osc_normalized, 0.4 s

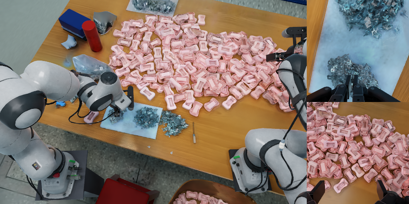R 348 -530 407, 47 1 -88, 1 -100 0, 90. L 282 190 52, 1 2 -100, -100 -5 -1, 8. Camera -227 12 1225, 43 -1 -90, -3 -100 0

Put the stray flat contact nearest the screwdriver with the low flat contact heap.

[0.000, 0.000, 0.000, 0.000, 0.000, 0.000, -1.00, 0.026, 0.019, -0.068, 0.005, 0.005, -0.024, 1.00]
